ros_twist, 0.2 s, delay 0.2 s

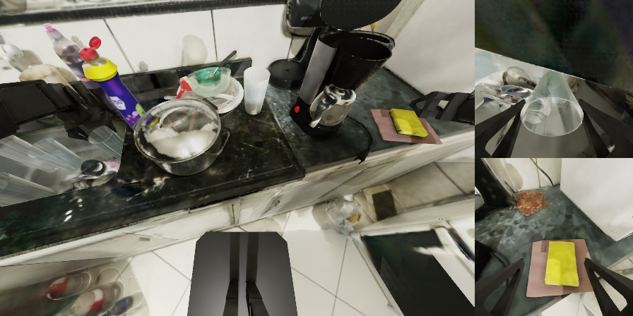R 579 -558 269, 81 -14 -57, -16 -99 0, 99. L 592 551 122, -1 1 -100, 52 -85 -1, 84. Base. Camera 217 24 579, 51 0 -86, 0 -100 0

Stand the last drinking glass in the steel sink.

right_twist: {linear: {x: 0.000, y: 0.000, z: 0.000}, angular: {x: 0.00, y: 0.00, z: 0.00}}
right_gripper: {position: 0.100}
left_twist: {linear: {x: 0.004, y: 0.000, z: 0.002}, angular: {x: 0.01, y: -0.03, z: -0.01}}
left_gripper: {position: 0.100}
cmd_vel: {linear: {x: 0.000, y: 0.000}, angular: {z: 0.00}}
